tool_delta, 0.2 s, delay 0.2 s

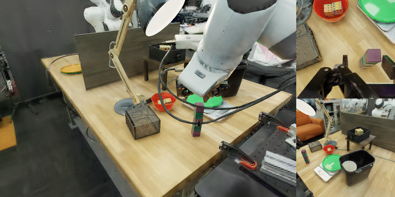R 140 273 477, -1 82 57, 100 1 0, 59. Camera 434, -1 49 87, 100 2 0

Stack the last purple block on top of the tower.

R515477465500501498500
